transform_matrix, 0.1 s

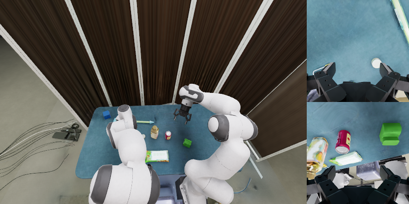R 447 -203 200, -59 32 -74, -47 -88 0, 85. L 373 216 185, 0 1 -100, 84 -54 0, 85. Camera -87 46 1128, 63 -2 -77, -3 -100 0
right matrix: 0.655 -0.473 -0.589 0.447 -0.349 -0.881 0.319 -0.203 -0.670 -0.004 -0.743 0.200; gripper: 0.085
left matrix: 0.540 0.842 0.001 0.373 0.842 -0.540 0.008 0.216 0.007 -0.003 -1.000 0.185; gripper: 0.085

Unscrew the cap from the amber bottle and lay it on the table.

right matrix: 0.656 -0.474 -0.588 0.447 -0.350 -0.881 0.320 -0.203 -0.669 -0.004 -0.743 0.200
left matrix: 0.540 0.842 -0.003 0.369 0.842 -0.540 0.006 0.223 0.004 -0.005 -1.000 0.193
